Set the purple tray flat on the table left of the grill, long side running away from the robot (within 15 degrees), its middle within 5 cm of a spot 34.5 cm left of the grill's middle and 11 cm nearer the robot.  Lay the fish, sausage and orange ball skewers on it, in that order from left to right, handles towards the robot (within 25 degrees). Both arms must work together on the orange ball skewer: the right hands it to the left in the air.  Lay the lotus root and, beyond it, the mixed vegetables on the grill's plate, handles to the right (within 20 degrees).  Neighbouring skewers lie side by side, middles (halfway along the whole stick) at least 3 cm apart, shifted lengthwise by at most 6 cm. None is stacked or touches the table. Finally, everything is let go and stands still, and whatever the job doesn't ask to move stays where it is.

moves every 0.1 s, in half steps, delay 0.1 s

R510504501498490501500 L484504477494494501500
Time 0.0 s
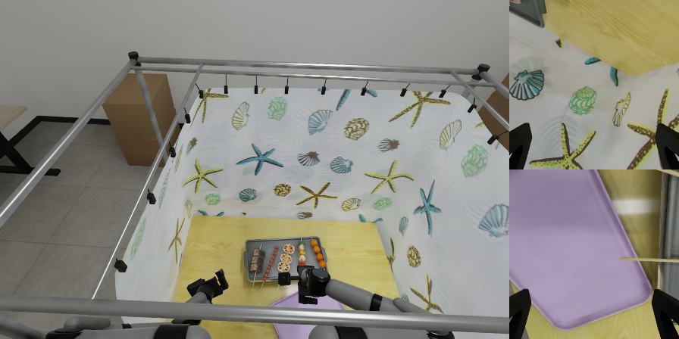C546 R554764338498600498507502600089e608677282 L465750347505560580412540475089e407664273

R520506502498478501500 L467504457488488503500
R540512501496468500495 L455504434480480505500
R551514504496464500495 L451496431480474505500
R557514505496462500493e499468475 L473456483500488507500
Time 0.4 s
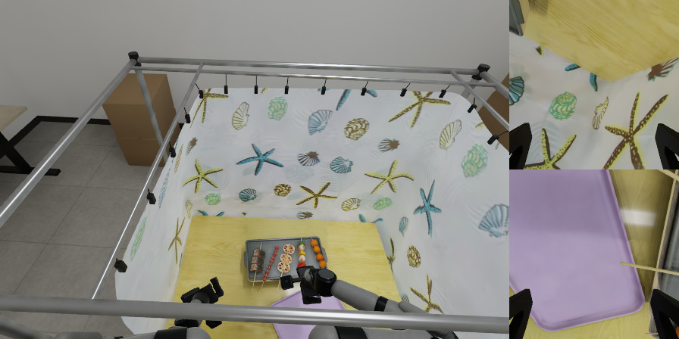C546 R557766338495600496488504599086e608675280 L459752337497568573414535463089e408661265

R553514503496460500500e497474483 L495418538522504510500
R554510507498458501494 L509390569535512511500
R550508509498458501500 L514394562531512512500
R553512506496460500494 L516386558532510514500
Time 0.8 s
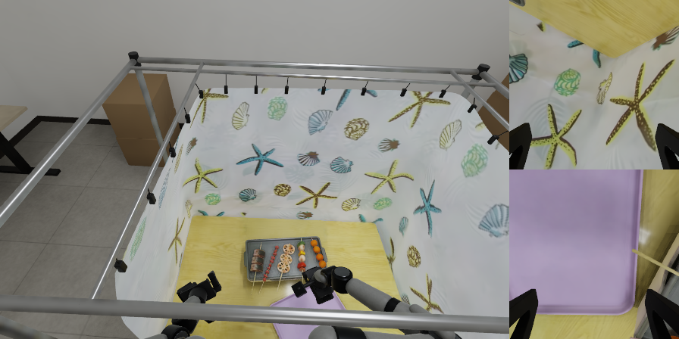C546 R568770339494599492456505590077e608671276 L459735344494556583411534471089e411657252

R551518499494460501500 L518386550533510515500
R549518500494460501495 L523384542533512515500
R549518503496458500500 L526384536533512515500
R546518502496458500494 L531384528531512516500
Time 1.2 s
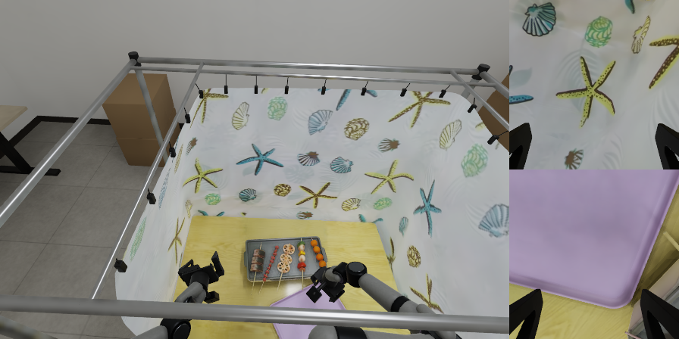C546 R577772339495599487435507576071e609672277 L462715351496539592406530483089e412656247

R542520503495458503500 L537386522530512519500
R540520504495458503494 L544386515531514521500
R541520506495458503500 L550388509531516523500
R536520506496456505494 L550390502531514523500
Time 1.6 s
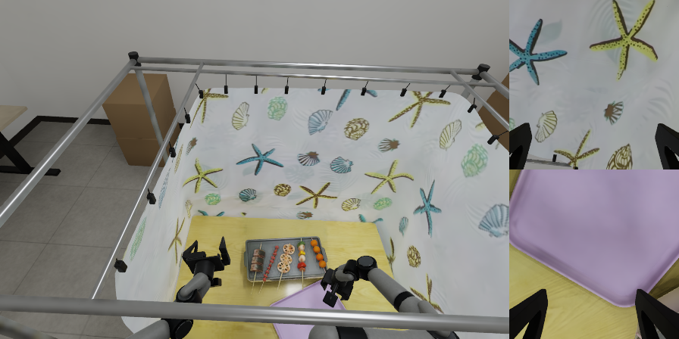C546 R587775338499598482416508553064e609676281 L469694355501519598402520497089e414656243

R537520508496456505500 L549388496531512523500
R536522506495458503494 L550392486531512523500
R534524505495458503500 L551394480532510525500
R525528503496458505494 L544412480527508521500
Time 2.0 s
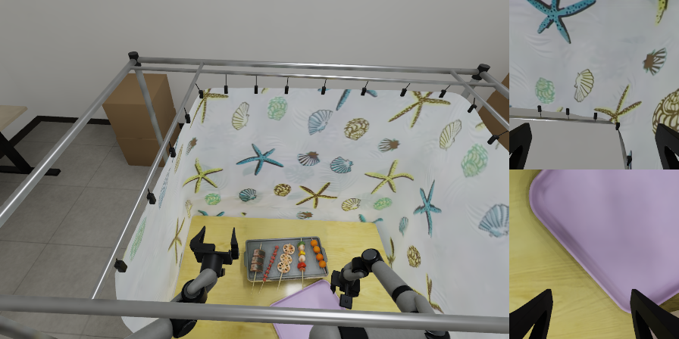C546 R597779339502598479402507521055e608684286 L480671353509497600400501509089e415655240

R523532503494458506500 L539428483520506518500
R513540499493458504495 L525452487514504512500
R508546498493458504500 L518466491511504510500
R494552494494456506494 L510484497505502504500
